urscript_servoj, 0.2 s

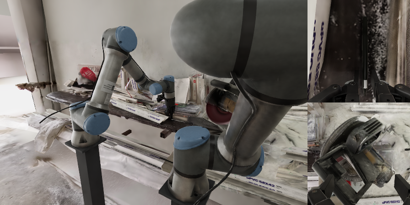R joints -73 -54 -112 -76 82 15, 377 -374 431, 49 0 -87, -2 -100 -2, 88. L joints -103 -116 -110 -37 92 -105, 545 54 19, 12 1 -99, 99 1 12, 20. Camera -496 -484 501, 80 53 -29, 55 -84 0
servoj([-1.2813, -0.9430, -1.9508, -1.3222, 1.4352, 0.2676]) # right
rq_move(0) # right
servoj([-1.8017, -2.0317, -1.9263, -0.6386, 1.6076, -1.8254]) # left
rq_move(197) # left

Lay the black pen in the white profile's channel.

servoj([-1.8012, -2.0395, -1.9278, -0.6303, 1.6066, -1.8254]) # left
rq_move(196) # left
